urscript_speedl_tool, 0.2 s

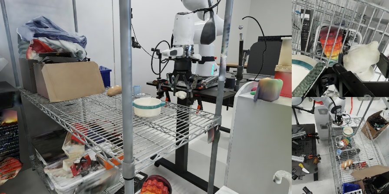R 160 206 825, 1 100 0, 88 0 -47, 53. Camera 293, 0 25 97, 100 0 0

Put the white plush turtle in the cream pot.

speedl(in_tool([0.000, 0.000, 0.000, 0.00, 0.00, 0.00]), a=5)
rq_move(214)
